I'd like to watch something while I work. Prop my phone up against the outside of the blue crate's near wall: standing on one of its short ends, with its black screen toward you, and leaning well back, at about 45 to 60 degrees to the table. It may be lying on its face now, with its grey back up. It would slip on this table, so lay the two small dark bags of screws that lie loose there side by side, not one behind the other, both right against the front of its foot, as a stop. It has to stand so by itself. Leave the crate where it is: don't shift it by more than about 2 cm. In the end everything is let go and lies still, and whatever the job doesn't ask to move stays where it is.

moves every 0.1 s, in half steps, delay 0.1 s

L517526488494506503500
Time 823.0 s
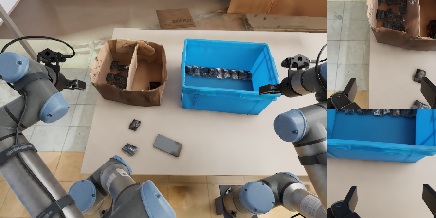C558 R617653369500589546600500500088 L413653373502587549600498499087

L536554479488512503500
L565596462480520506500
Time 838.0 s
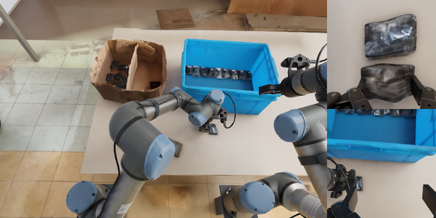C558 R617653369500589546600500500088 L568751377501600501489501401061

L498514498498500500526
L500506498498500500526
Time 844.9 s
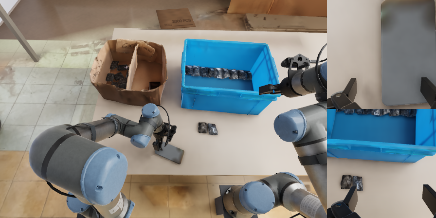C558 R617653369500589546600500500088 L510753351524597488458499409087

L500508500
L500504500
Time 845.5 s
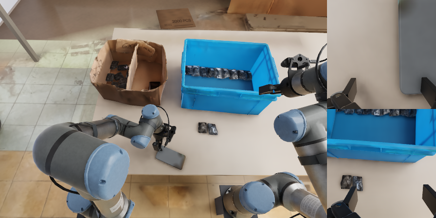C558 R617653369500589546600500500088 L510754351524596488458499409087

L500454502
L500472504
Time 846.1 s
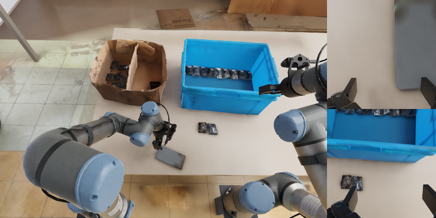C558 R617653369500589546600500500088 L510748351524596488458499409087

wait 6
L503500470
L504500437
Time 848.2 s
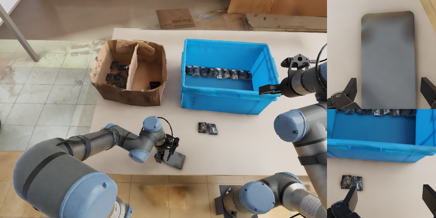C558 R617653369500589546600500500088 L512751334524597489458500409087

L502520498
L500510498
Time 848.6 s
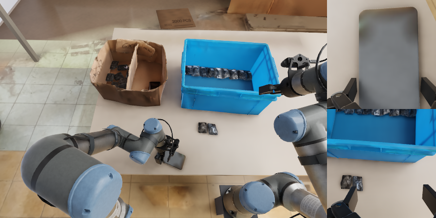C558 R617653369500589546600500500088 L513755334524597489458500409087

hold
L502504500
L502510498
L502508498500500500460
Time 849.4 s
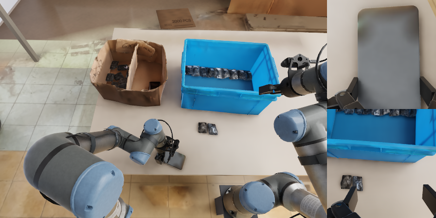C558 R617653369500589546600500500088 L513756334524597489458500409081

L500500500500500500460
L500466500
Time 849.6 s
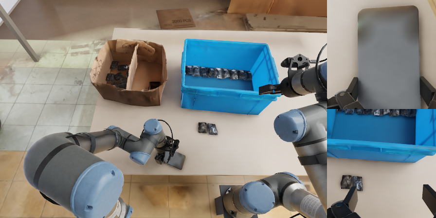C558 R617653369500589546600500500088 L513756334524597489458500409081

L500434500
L503390512513516491490
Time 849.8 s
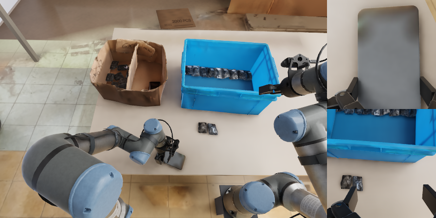C558 R617653369500589546600500500088 L513753334523597489458500409081

L504378520526532482490
L505386530540548472490
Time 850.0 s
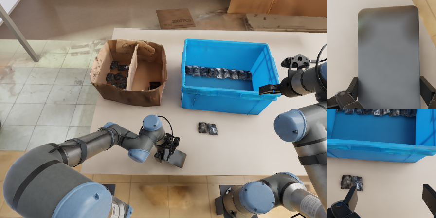C558 R617653369500589546600500500088 L513743334526596492453505412081

L503410532541552470490
L503432532543554470490
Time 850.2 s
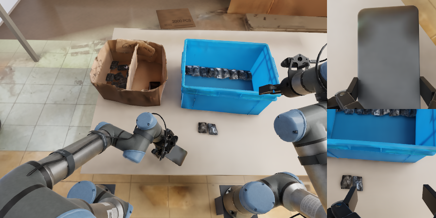C558 R617653369500589546600500500088 L513733337534594499442520421081

L503436532545554470490
L503440532545554470490
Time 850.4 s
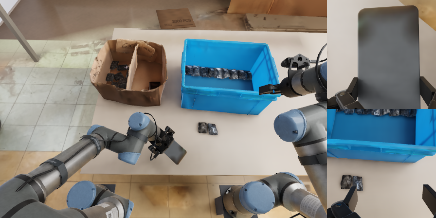C558 R617653369500589546600500500088 L514727340543590505432536436081

L503440532545556468490
L503440532543556468490
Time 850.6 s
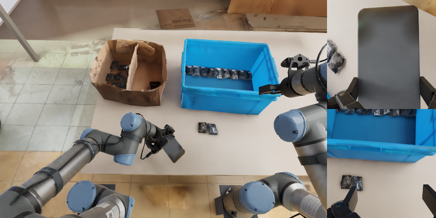C558 R617653369500589546600500500088 L514722343553584510427551455081

L503440530543556468490
R469510495507492507500 L503440530543554470490
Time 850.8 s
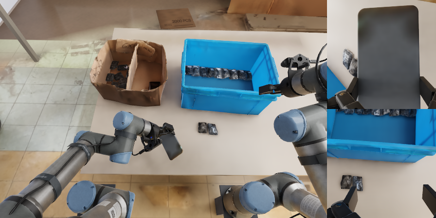C558 R617653369500589546600500500088 L514716346563577510426563476081

R439518491515482515500 L503440530545554470490
R390532482526470526500 L503438530545554470490
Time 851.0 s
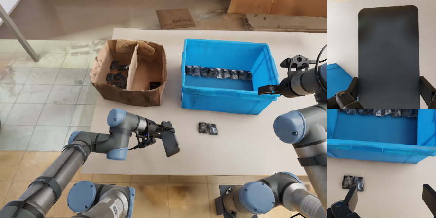C558 R614653368496588548600502503088 L514711348572569508431572498081

R368538480533462531500 L503436530545556468490
R349544473535458535500 L503438530543556468490
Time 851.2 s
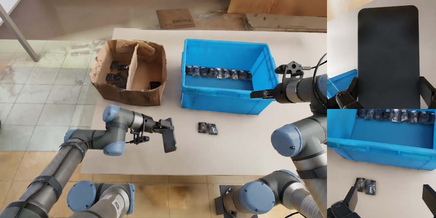C558 R604656367484582555599510514088 L515706351579561505440577521081

R351544475535458535500 L501438532545556468490
R349544473535458535500 L501440530545554470490
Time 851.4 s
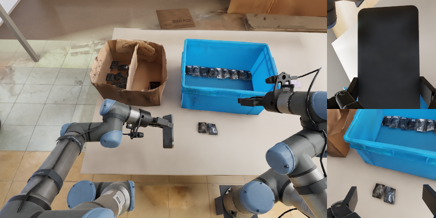C558 R590660365468573561594518528088 L515700353585552497453578541081

R351544473537458537500 L501438530545554470490
R349544471537456537500 L501440528543554470490
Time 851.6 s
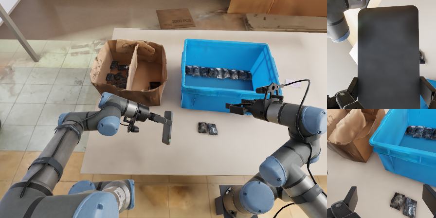C558 R576664363452561563587524543088 L515695356589545489469575559081

R351544471535458535500 L499440530543556468490
R355544475533460533500 L499442528543556468490
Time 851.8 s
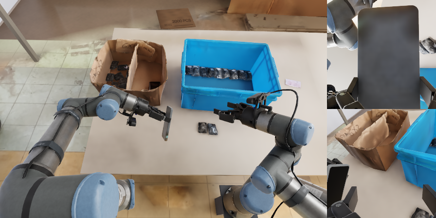C558 R566667361440550563580527554088 L515690358590540482483570570081

R406530484522474520500 L500462518528536479490
R417528487520476518500 L502462518528534481490
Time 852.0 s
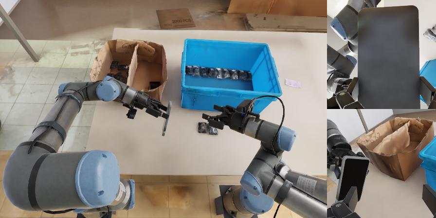C558 R550671358426534558567529569088 L515684361589533469507558581081

R443516489515482513500 L501478510517520488490
R411530494515480515500 L502462520528536479490
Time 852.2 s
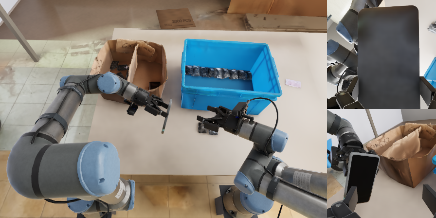C558 R544673357421526555561528574088 L515681362588531463517551584081

R402524503516480517500 L499460516532540477490
R383532519513484513500 L500452524536544475490
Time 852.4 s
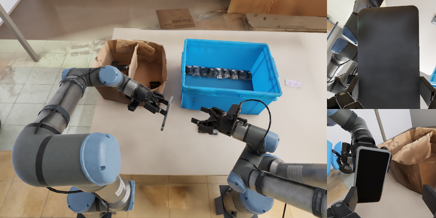C558 R537675357416520551555527579088 L515679364585529457528543586081

R397524533507490507500 L499464516528534481490
R421514535 L501482508513518491490
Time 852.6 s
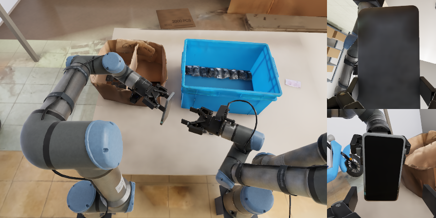C558 R526678358413514547549526583088 L515674366581528449543531585081

R443510531 L500492504506508495490
R471504513
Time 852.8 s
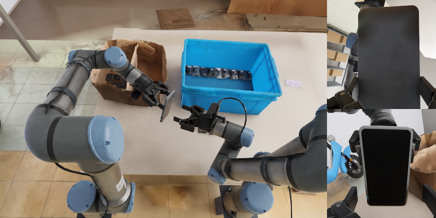C558 R519679362413514547549526583088 L515673366579528446548526584081

R487500507
hold
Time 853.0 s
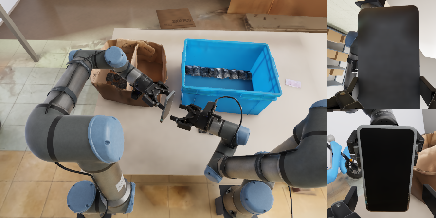C558 R517679363413514547549526583088 L515673366579528445549526583081

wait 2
R492502505
R483504510502498500500
R471506515
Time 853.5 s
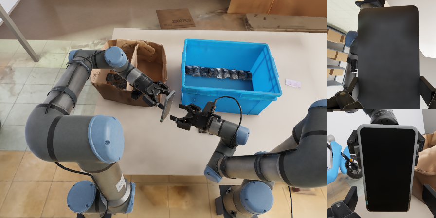C558 R516679364413514547549526583088 L515673367579528445549526583081

R465508517
R461508518
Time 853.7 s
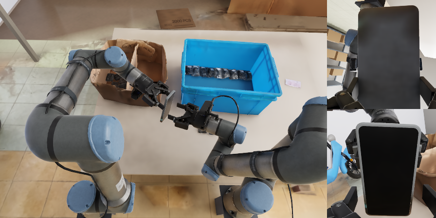C558 R513680365412513546548525584088 L515673367579528445549526583081

R462506520
R469504515
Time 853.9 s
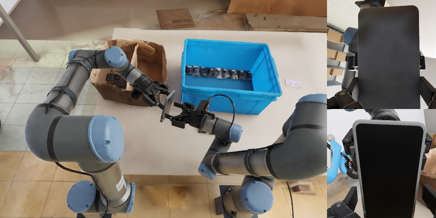C558 R510681367412513546548525584088 L515673367579528445549526583081

R477504512
R488504505
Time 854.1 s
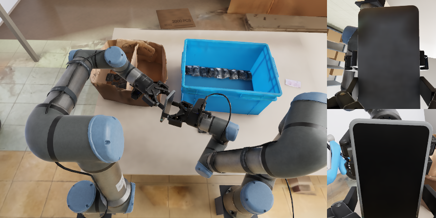C558 R507681368412513546548525584088 L515673367579528445549526583081

R494500503
hold
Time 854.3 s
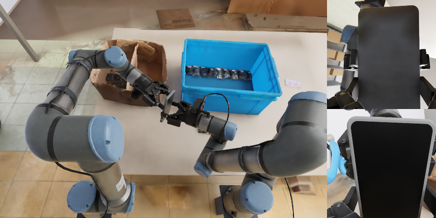C558 R506681369412514546548525584088 L515673367579528445549526583081

hold
R500500500500498500460
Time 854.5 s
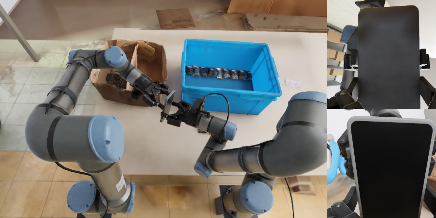C558 R506681369412514546548525584088 L515673367579528445549526583081

R500500500500498500460
R500500500500500500460
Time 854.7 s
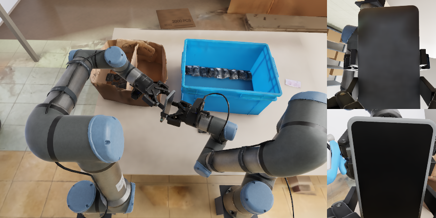C558 R506681369412513546548525584085 L515673367579528445549526583081

R498500498500500500460
R500500498500500500460
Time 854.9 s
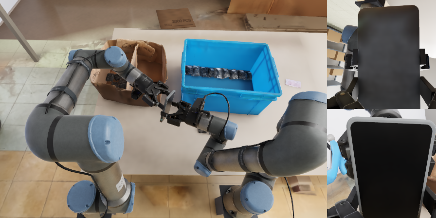C558 R506681369412514546548525584082 L515673367579528445549526583081

R500500500500500500460
hold
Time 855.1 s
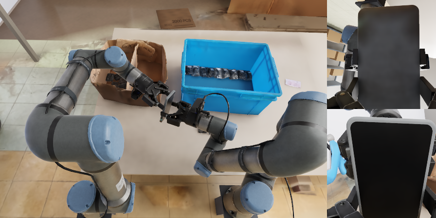C558 R506681369412514546548525584082 L515673366579528445549526583081

L500500500500500500514
L500500500500500500506
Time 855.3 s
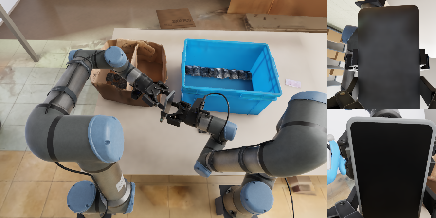C558 R506681369412514546548525584082 L515673366579528445549526583081

L500500500500500500506
hold
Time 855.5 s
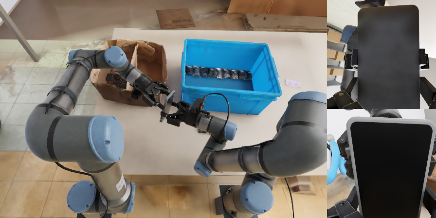C558 R506681369412514546548525584082 L515673367579528445549526583085

L487496507
L473492516
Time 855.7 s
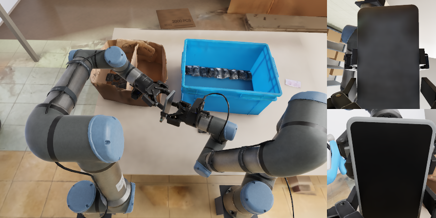C558 R506681369412514546548525584082 L515673367579528445549526583087

R521498492 L438472530
R541498482 L411458536
